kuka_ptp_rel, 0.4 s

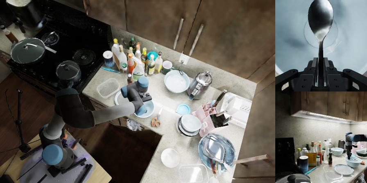R joints -203 -53 78 -113 -92 98, 697 -161 95, -4 -3 -100, -86 51 2, 9. Camera 232 -497 1392, 35 29 -89, 65 -76 1

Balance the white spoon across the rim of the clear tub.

PTP_REL {A1 6.56, A2 -3.36, A3 2.51, A4 3.71, A5 -5.52, A6 4.09}
GRIP(0.3)
